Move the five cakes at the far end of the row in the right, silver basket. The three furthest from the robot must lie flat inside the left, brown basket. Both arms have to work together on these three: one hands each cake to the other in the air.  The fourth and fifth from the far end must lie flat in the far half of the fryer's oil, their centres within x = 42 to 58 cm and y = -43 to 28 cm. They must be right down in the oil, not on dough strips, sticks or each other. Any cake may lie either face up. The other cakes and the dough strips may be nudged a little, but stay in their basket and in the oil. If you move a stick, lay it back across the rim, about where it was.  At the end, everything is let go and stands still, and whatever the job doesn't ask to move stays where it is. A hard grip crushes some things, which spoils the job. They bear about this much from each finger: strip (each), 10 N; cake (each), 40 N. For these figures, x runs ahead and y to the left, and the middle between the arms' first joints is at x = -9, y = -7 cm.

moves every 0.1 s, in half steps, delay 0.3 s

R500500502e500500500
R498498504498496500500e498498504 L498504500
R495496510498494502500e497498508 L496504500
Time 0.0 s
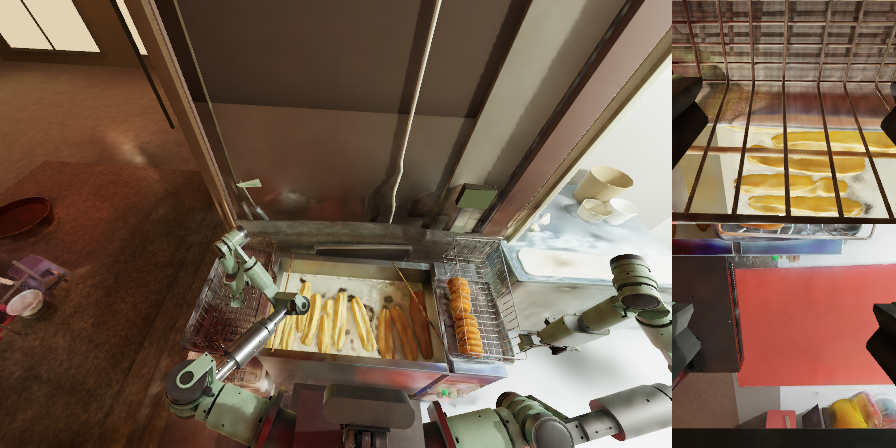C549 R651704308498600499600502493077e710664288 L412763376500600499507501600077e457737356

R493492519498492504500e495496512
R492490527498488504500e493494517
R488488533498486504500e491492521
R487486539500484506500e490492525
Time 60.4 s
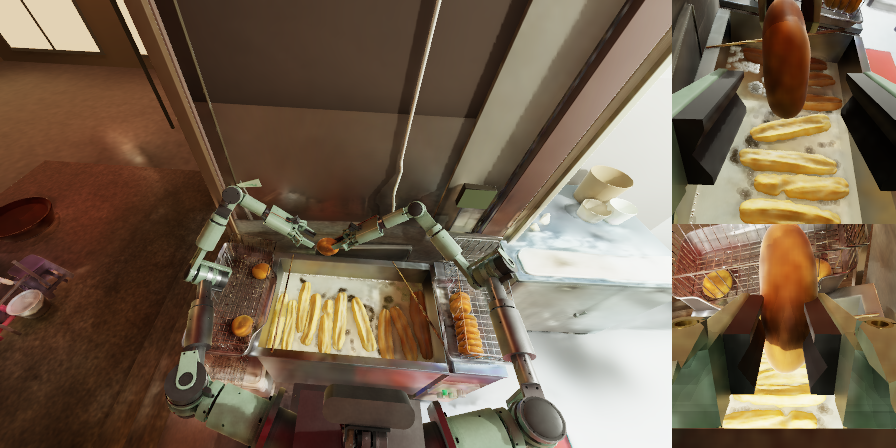C549 R503713408417556495507520598018e624692361 L484709410583554482492480402047e383705369

hold
L510504503
L520508505
L522510502
L518510499
L514510497
L512508499
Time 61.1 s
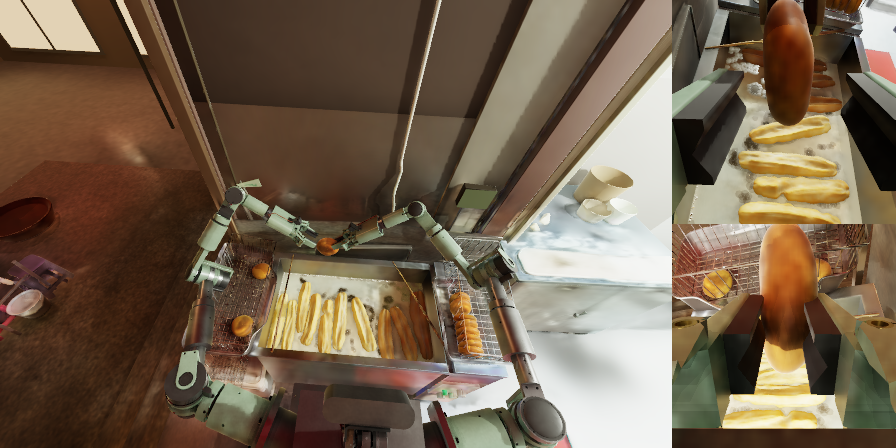C549 R503713408417556495507520598018e624692361 L487710410583554482492480402047e384705370

L512508499
L510508497
L510508497
L508504497
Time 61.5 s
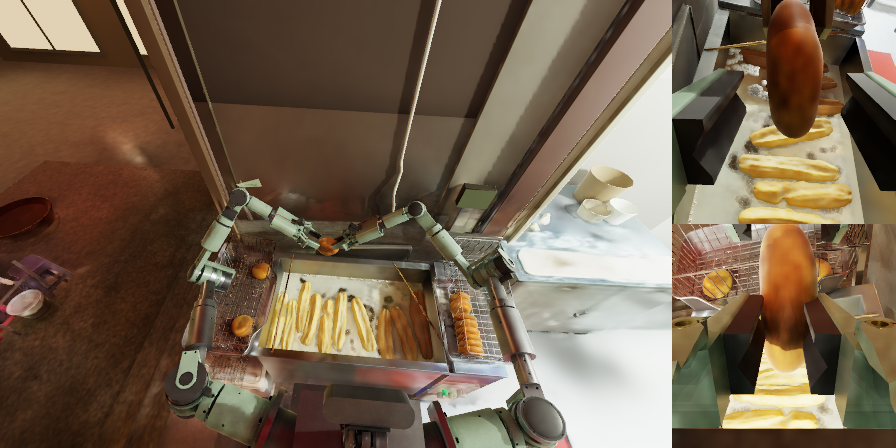C549 R503713408417556495507520598018e624692361 L490712411583553482492480402047e385707370

L508504497
L508506499
L508506499
L506504498
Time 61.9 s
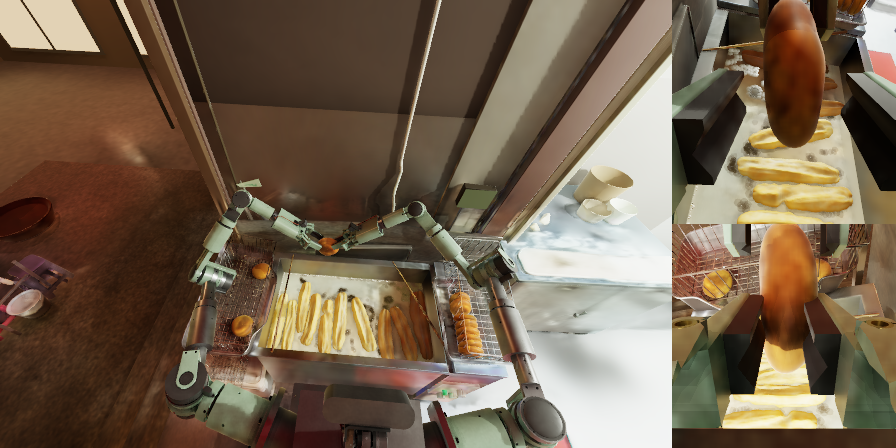C549 R503713408417556495507520598018e624692361 L492713410583553482492480402047e386708370

L506504498
L506504500
hold
L502502500
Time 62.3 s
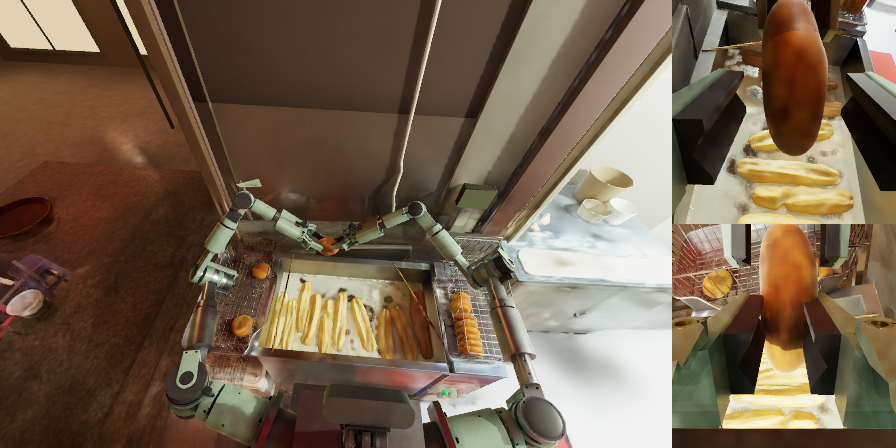C549 R503713408417556495507520598018e624692361 L493714410583553482492480402047e387708370

L504502500
L504502500
L504502498
L504504498
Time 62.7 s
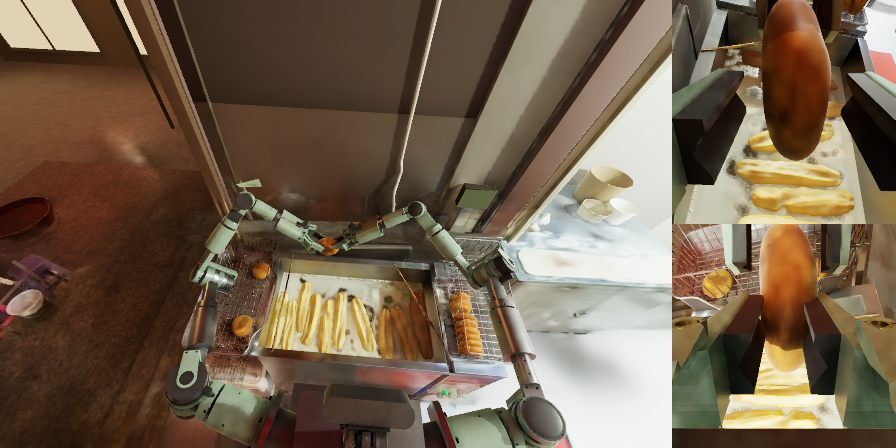C549 R503713408417556495507520598018e624692361 L494715410583553482492480402047e387709370

L504504500
L504504500
L504502500
L504502500
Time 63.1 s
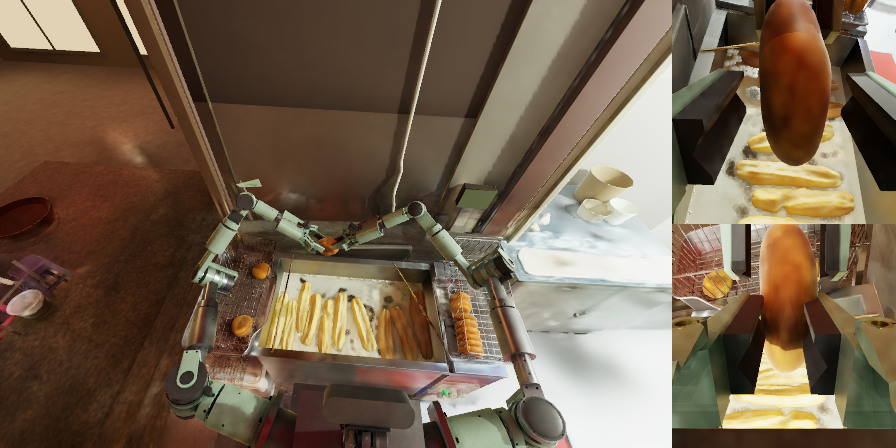C549 R503713408417556495507520598018e624692361 L495715409583553482492480402047e387709370

L504502500
L502502500500500500495
L500502500500500500495
L500500500500500500490
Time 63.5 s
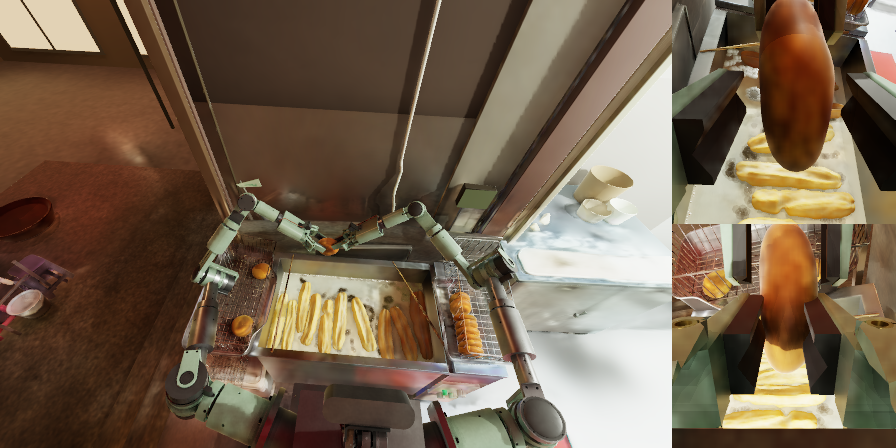C549 R503713408417556495507520598018e624692361 L496716409583553482492480402047e388709370

L500500500500498500492
L500500500500498500495
hold
hold
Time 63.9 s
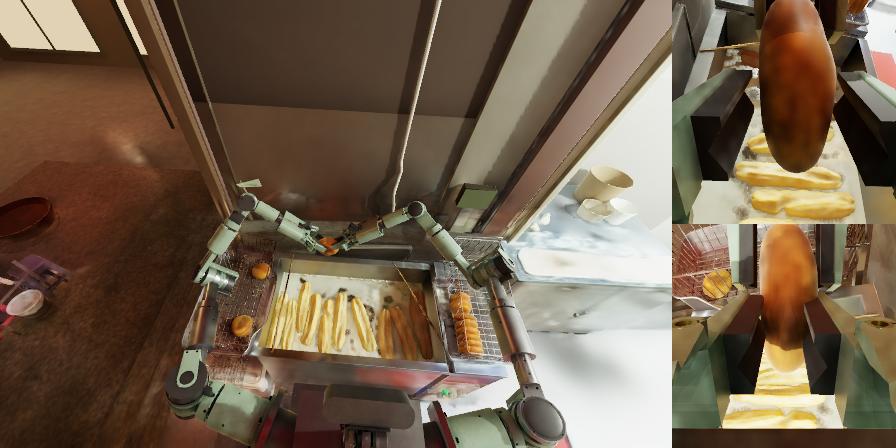C549 R503713408417556495507520598018e624692361 L496716409583553482493479402035e388709370

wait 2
L500500500500500500495
L500500500500500500495
L500500500500500500490
L500500500500500500493
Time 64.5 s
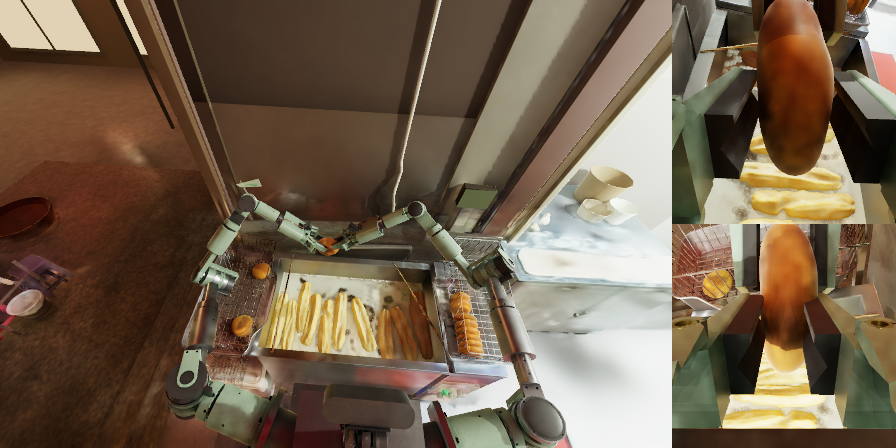C549 R503713408417556495507520598018e624692361 L496716409583553483493480402032e387710370

L500498500500500500490
L500498500500500500495
L500500500500500500495
L500500500500500500495
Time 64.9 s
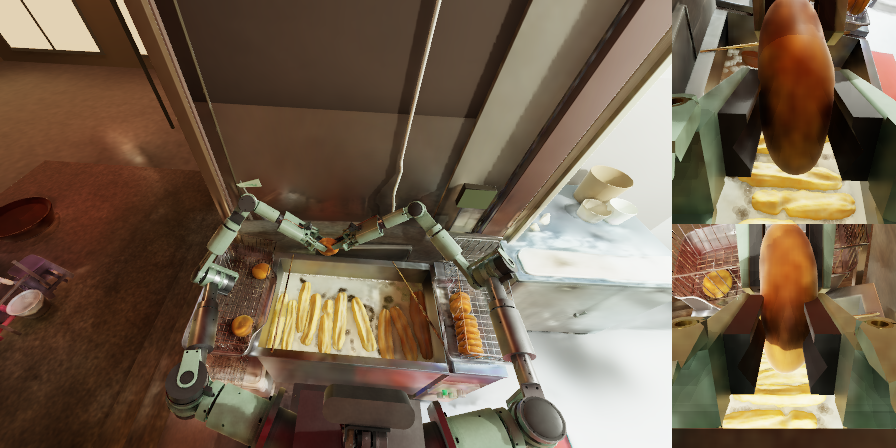C549 R503713408417556495507520598018e624692361 L496716409583553483493480402027e387710370

L500500500500500500505
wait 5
R500500500500500500514
R500500500500500500509
R508492501500500500522
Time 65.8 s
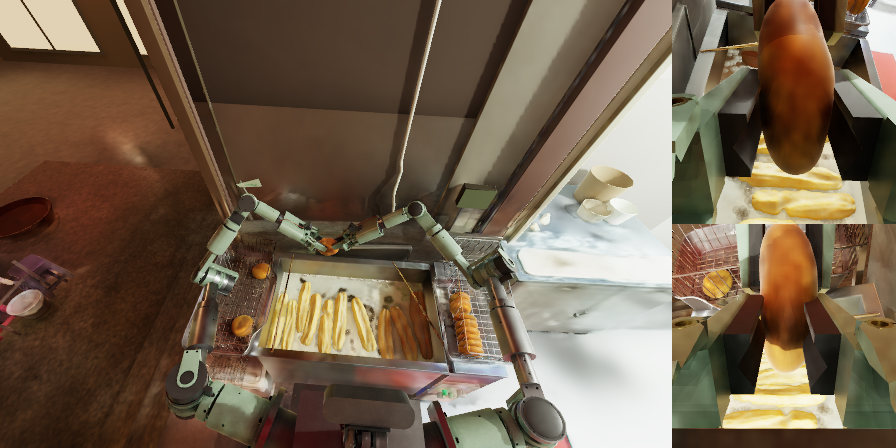C549 R503713408417556495507520598018e624692361 L496716409583553483493480402027e387710370

R514486501500500500516
R516486501500500498512
R516484501
R516484501
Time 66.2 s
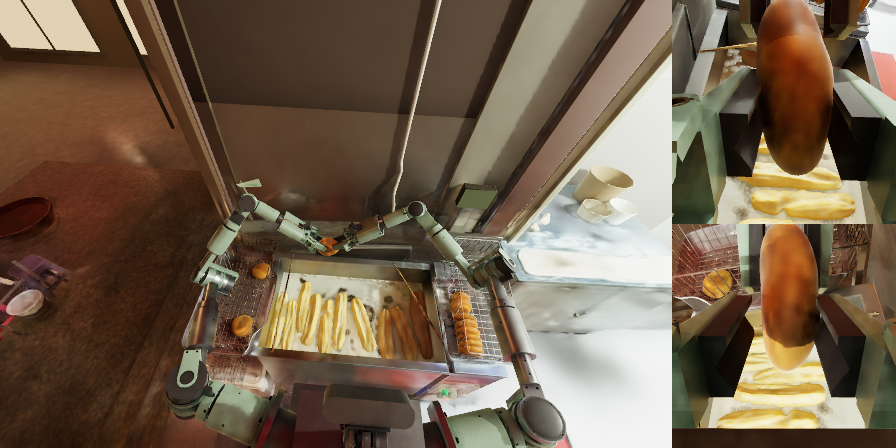C549 R505713409417556495507520598040e625691361 L496716409583553483493480402026e387710370

R516486503
R510492501
hold
hold
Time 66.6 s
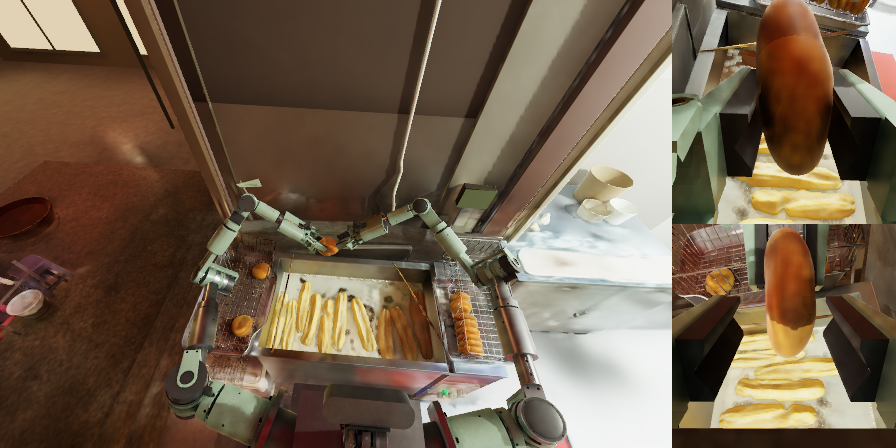C549 R508709409418557495507520598042e626689360 L496716409583553483493480402026e387710370

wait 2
L492506501498500504500e502496502
L472524500495502510500e500492502
L444546498490502521500e494490500
L413562494486502529500e492488499
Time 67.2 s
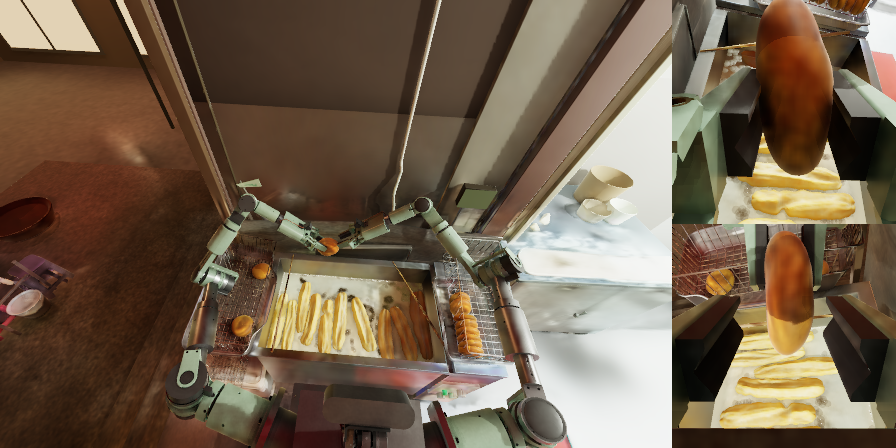C549 R508709409418556495508520598042e627689360 L495717409582554482493479402026e387709370

L387568488481502536500e488486499
L366568478477502540500e488482499
L349560467473504542500e486480497
L338546458469504542500e488478499
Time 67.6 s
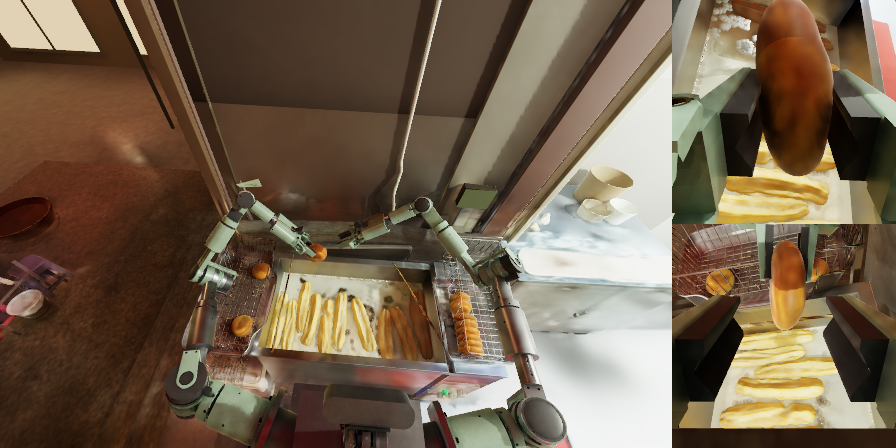C549 R508709409418556495508520598042e627689360 L477729407569568474497467406026e386707370

L338526448467504541500e486480497
L341510442465502539500e486480497
L353494441466502535500e486482497
L371480443470502528500e488486497
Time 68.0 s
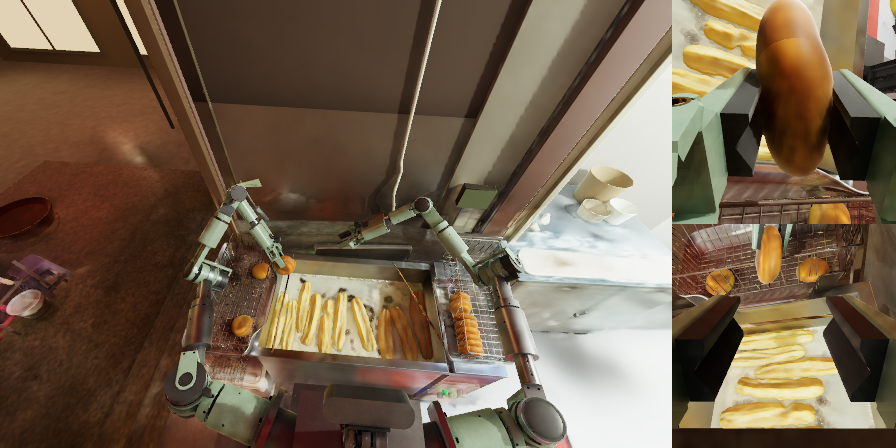C549 R508709409418557495508520598042e627689360 L443740398544578455508447415026e383703369

L398476451474502522500e490488497
L427478461479500516500e494490498
L458484477489500511500e496496498
L485494493e500496500
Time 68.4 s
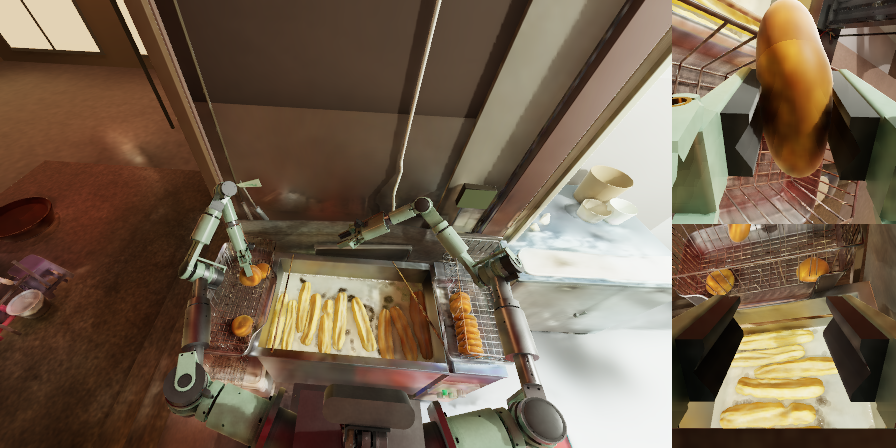C549 R508709409418557495508520598042e627689360 L415736386526573437520432430026e381700369

hold
hold
hold
hold
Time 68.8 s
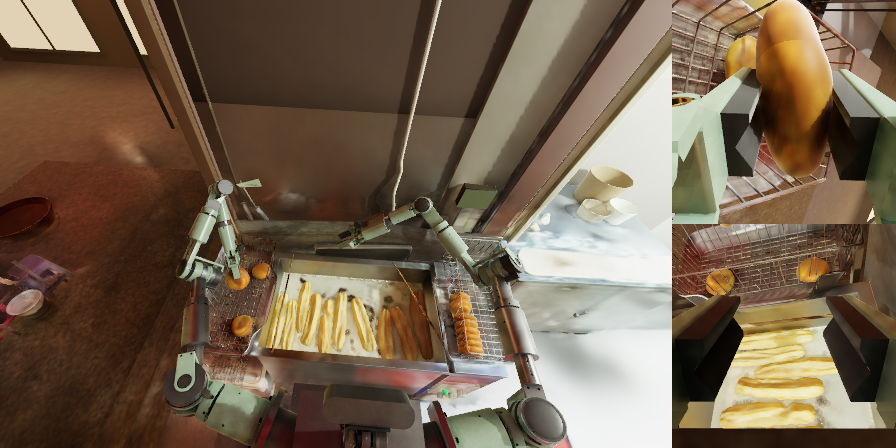C549 R508709409418557495508520598042e627689360 L409735383522571433524430433026e380699369

R529516506502498496500e514498499
R608558520509496479500e556492494
R713606528511492461500e605480482
R806632520508488449500e644472465
R697576508504494468500e592482475
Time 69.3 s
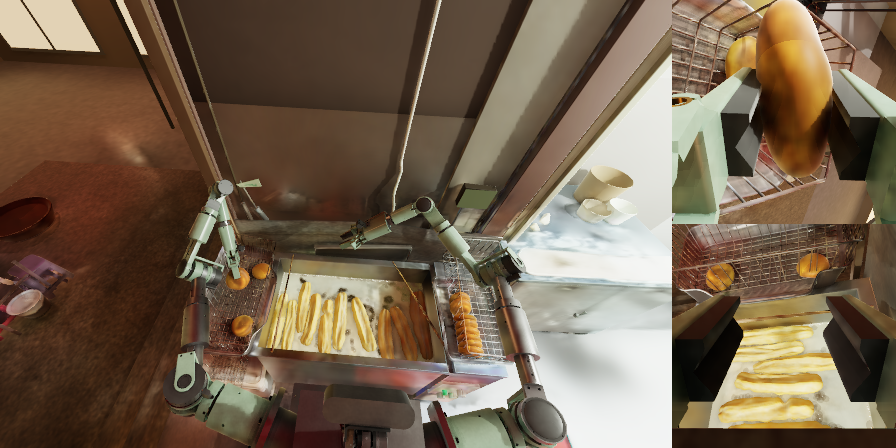C549 R514712409420560495506518598042e631688360 L409735383522571433524430433026e380698369

R723568482498494468500e600480463
R844596433488484453500e647470431
R733558455490496471500e597480451
R707536429484496477500e586482444
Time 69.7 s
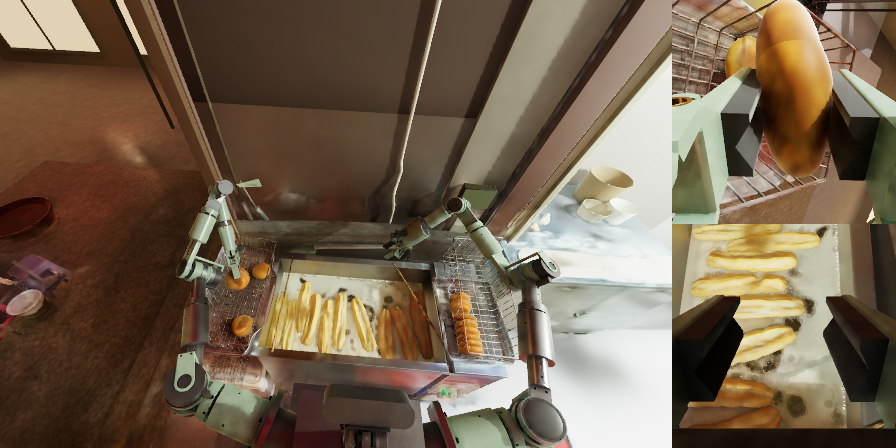C549 R570735410444582492500510599042e656683353 L409735383522571433524430433026e380698369

R770538376476488472500e606476420
R749524371474496478500e600478416
R640508415483500489500e556486448
R550502468494500496500e519494481
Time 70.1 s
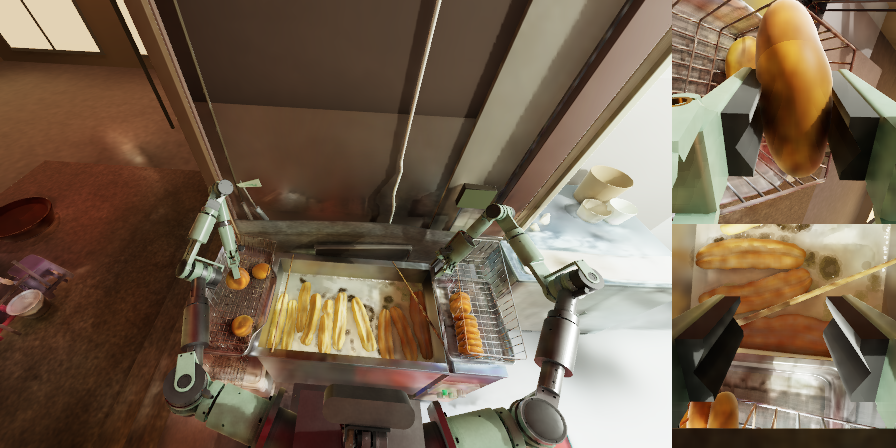C549 R630748392467592477498524597042e677679341 L409735383522571433524430433026e380698369

R508500495
hold
hold
hold
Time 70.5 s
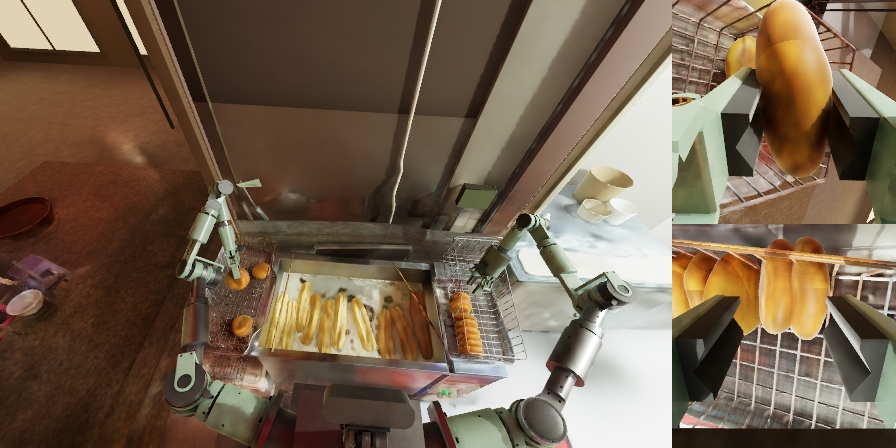C549 R648749381472591469498532595042e687677332 L409735383522571433524430433026e380699369

R498508500496500500500 L500512500
R496518502494500498500 L500524500
R496522504494500498500 L500528498
R496520502494500500500 L500528498
R496520502492502501500 L498528500e488500495
R496522504492500499500 L498526500e488496495
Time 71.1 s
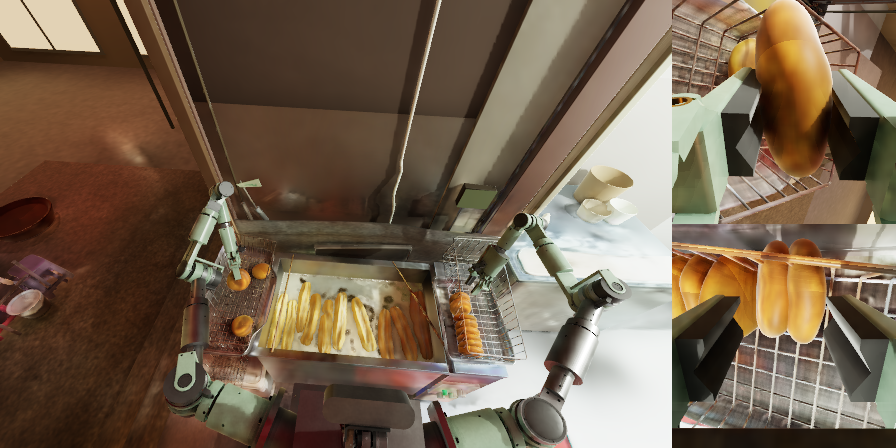C549 R647752382472590467498534594042e684678335 L410738383523571433524430433025e379700368

R494522504494500498500 L500526500
R494520502494500500500 L500528500
R496520502494500500500 L500528500
R496522502494500498500 L500526500
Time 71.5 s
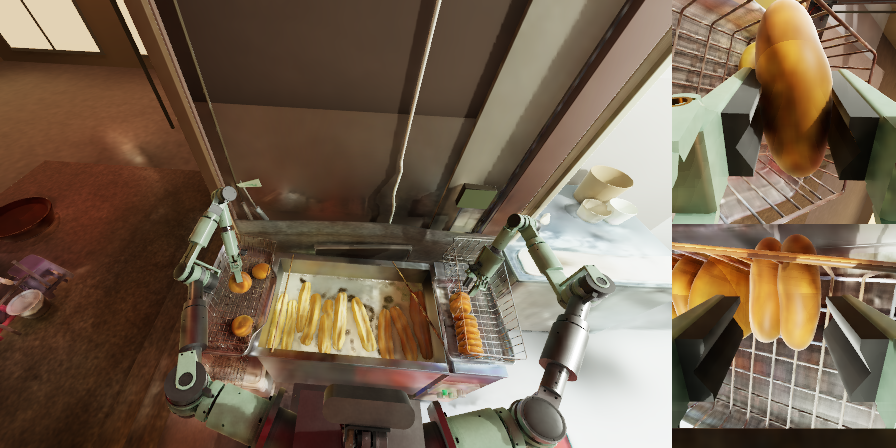C549 R646756382472588462499539592042e680681339 L409744383523571433524430433025e377702367

R496522502492500499500 L500528500
R496520504492500501500 L500528498
R494516500 L500528498e492500497
R496514494 L500528500e494498496
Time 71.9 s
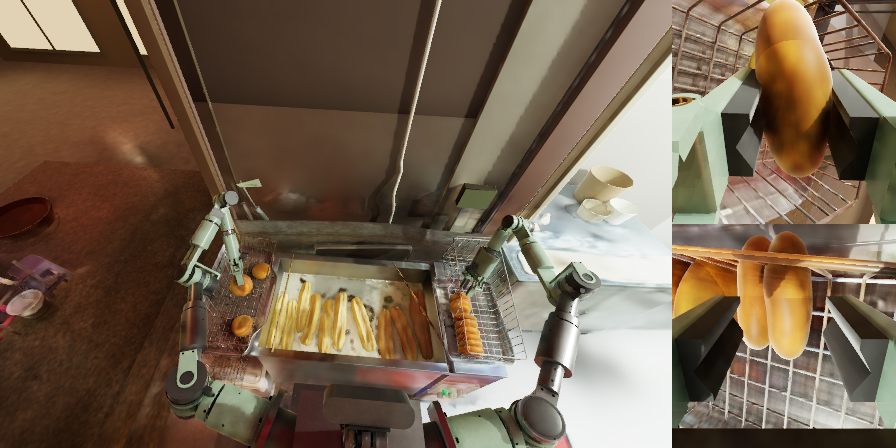C549 R645761383472586458499544590042e676684342 L409750384523571433524430433025e377704367

R498512494 L498526500
R498512494 L498528500
R498508496500500500495 L500528500
R500502498500500500495 L502528498
